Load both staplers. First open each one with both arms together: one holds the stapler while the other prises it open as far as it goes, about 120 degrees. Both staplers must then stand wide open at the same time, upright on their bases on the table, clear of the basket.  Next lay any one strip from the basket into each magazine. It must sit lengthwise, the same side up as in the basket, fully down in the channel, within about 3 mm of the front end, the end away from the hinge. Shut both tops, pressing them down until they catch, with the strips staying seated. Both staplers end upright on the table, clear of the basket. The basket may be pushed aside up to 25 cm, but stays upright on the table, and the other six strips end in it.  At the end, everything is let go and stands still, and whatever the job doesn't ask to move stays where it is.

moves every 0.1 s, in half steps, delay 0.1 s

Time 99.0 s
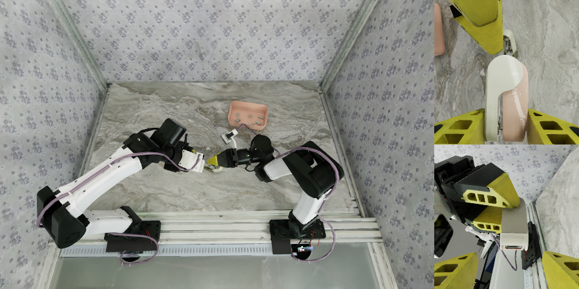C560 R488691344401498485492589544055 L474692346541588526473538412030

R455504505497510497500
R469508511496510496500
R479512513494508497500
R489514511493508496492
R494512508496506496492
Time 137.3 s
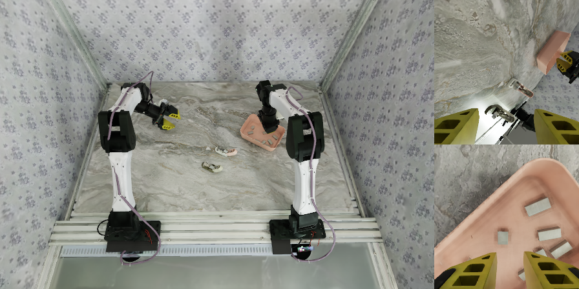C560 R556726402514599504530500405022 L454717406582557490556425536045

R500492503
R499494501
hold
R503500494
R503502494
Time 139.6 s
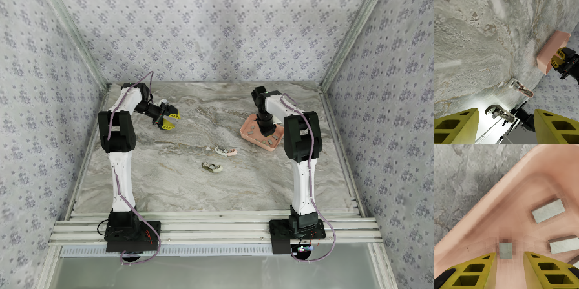C560 R555733402520598509526503404022 L454717406582557490556425536045

R503522509506500494500
R503518509506500494500
R503516509506500494500
R503512509507500496500
R503510509507500496500
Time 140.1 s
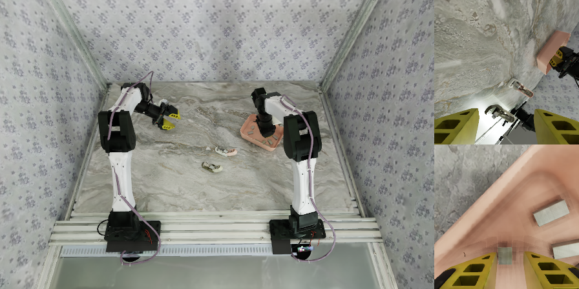C560 R555734402520598509526503404022 L454717406582557490556425536045

R503510509507500496500
R503510509506500494500
R501508507506500494500
R500504506
R500504503
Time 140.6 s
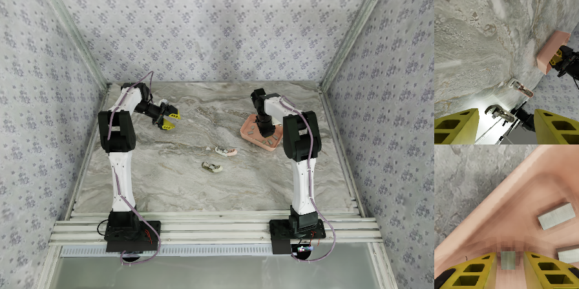C560 R555735403522597511527505404022 L454717406582557490556425536045

hold
hold
hold
hold
R500500497499500501495
R500500497499500501495
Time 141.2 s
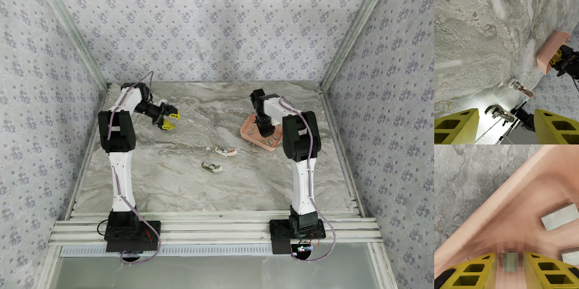C560 R555736404522597512527506404021 L454717406582557490556425536045

R500500497499500501494
R500500497499500501494
R500500497499500501494
R500500497499500501495
R500500497499500501495
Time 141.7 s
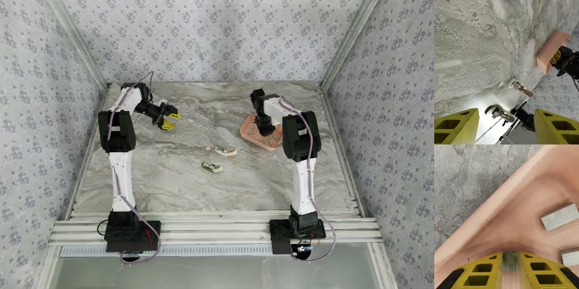C560 R555736404522597512527506404011 L454717406582557490556425536045

R500500497499500501495
R500500497499500501495
R499500499499500501495
R499500499499500501507
hold
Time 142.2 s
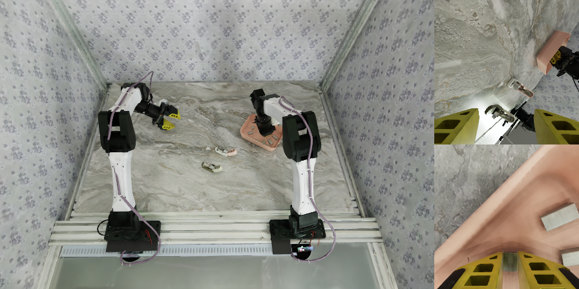C560 R555736404522597512527506404011 L454717406582557490556425536045

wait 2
R499492499
R499484499
R499460499
R499438499
R494416497500496500500
R492398497503490500500
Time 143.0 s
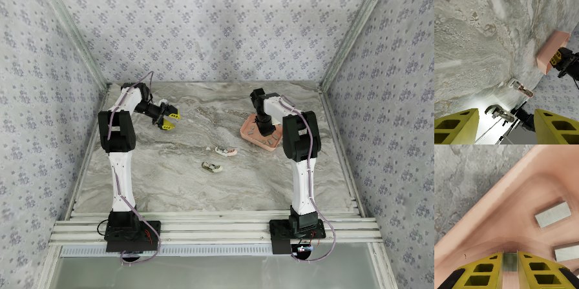C560 R555733403522597510527503404011 L454717406582557490556425536045

R483400489501480501500
R475398480501468501500
R461404477503454503500
R451412473501446504500
R451422470501442504500
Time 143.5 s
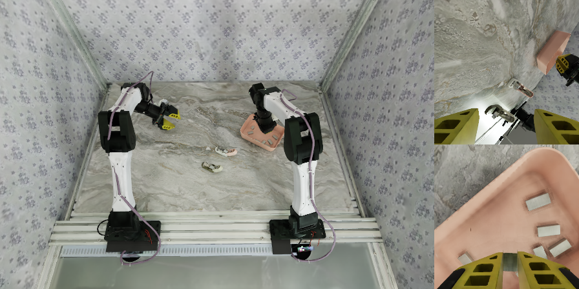C560 R551723400520597511542501409011 L454717406582557490556425536045

R454432462497440503500
R458440457496440501500
R458440457496438501500
R455440457497438503500
R455440457497438503500
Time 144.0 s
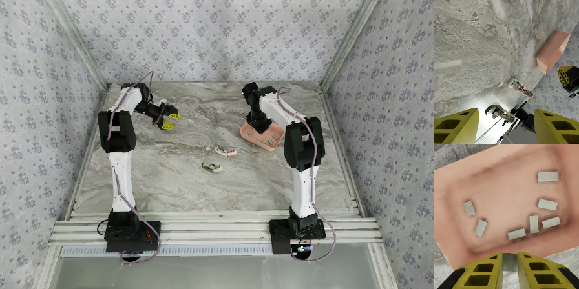C560 R542717394515598512570498428011 L454717406582557490556425536045

R455444457499438501500
R455448457499438501500
R455456454500438503500
R455462454500438503500
R455464457501438504500
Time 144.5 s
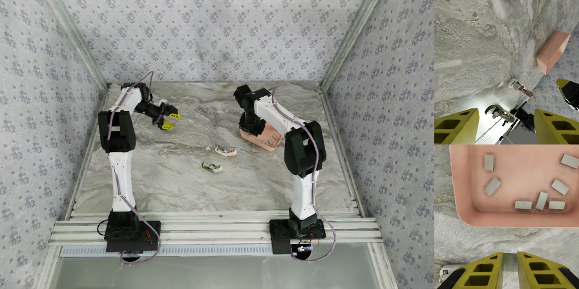C560 R534714386511599512590495457011 L454717406582557490556425536045

R451464462506438506500
R449466466506438506500
R446464469507436507500
R444464474510436510500
R445466473510438510500
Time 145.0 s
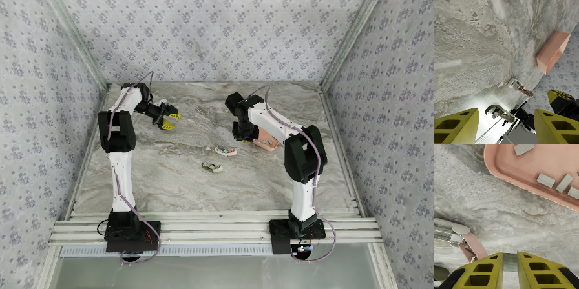C560 R526713377508599510599493492011 L454717406582557490556425536045

R442464473511438511500
R439464476511438511500
R439464476510438513500
R439466476510438513500
R441466474511438514500
